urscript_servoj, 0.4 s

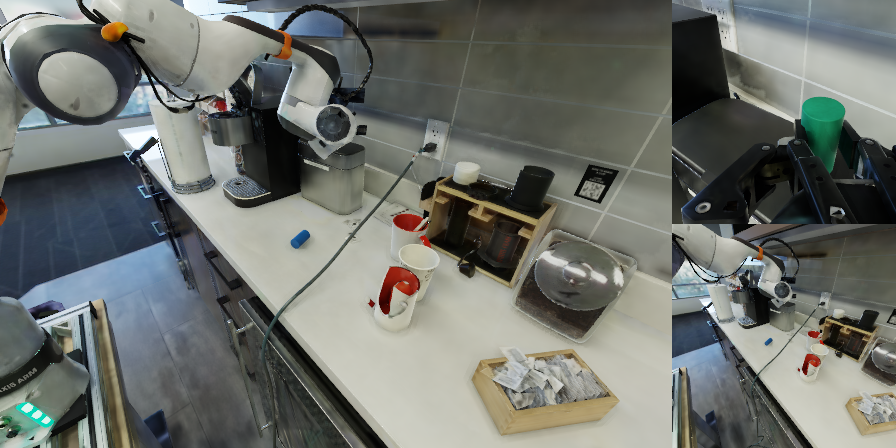R joints -7 32 12 -85 90 143 67, 850 138 275, 67 68 -28, 71 -70 0, 30. Camera 246 -573 521, 53 65 -54, 78 -62 1
servoj([-0.1272, 0.5579, 0.2143, -1.4755, 1.5677, 2.4876, 1.1663])
rq_move(167)

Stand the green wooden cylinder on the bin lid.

servoj([-0.1310, 0.5727, 0.2185, -1.4862, 1.5909, 2.4904, 1.1286])
rq_move(254)
